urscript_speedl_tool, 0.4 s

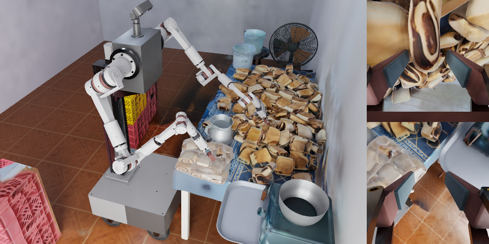R 138 1052 1237, 47 87 18, 36 0 -93, 50. L 560 1195 1778, 50 78 37, -2 -41 91, 60. Base. Head 0 52. Camera 1324, 0 56 83, 100 0 0

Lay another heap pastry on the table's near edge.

speedl(in_tool([0.000, 0.000, 0.000, 0.00, 0.00, 0.00]), a=5) # right
rq_move(90) # right
speedl(in_tool([-0.004, 0.001, -0.002, 0.00, -0.02, -0.01]), a=5) # left
rq_move(88) # left
set_base([0.000, 0.000, 0.000])
set_head([0.00, 0.00])
